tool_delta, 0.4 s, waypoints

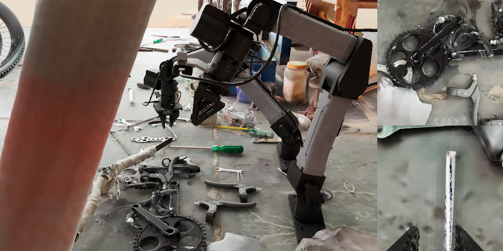R -87 584 1420, -7 99 15, 93 1 36, 29. L 21 297 798, -47 88 4, 10 1 100, 94. Camera 612, 0 38 92, 100 0 0

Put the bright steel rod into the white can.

R499506512498499500501 L500500500
